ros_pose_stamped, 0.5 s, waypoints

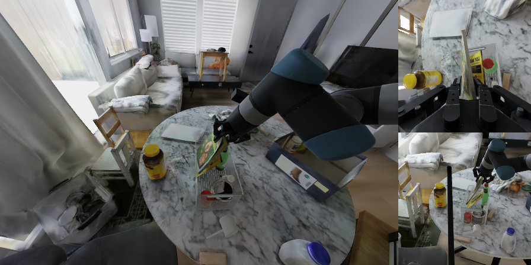R 639 128 221, 44 5 -90, -62 -70 -35, 21. Camera 436 405 517, 59 -50 -63, -61 -79 5
pose: {position: {x: 0.6387, y: 0.1279, z: 0.2211}, orientation: {x: -0.900, y: 0.372, z: -0.199, w: 0.111}}
gripper: {position: 0.0205}

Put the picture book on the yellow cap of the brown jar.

pose: {position: {x: 0.6394, y: 0.1289, z: 0.3264}, orientation: {x: -0.900, y: 0.371, z: -0.201, w: 0.111}}
gripper: {position: 0.0004}
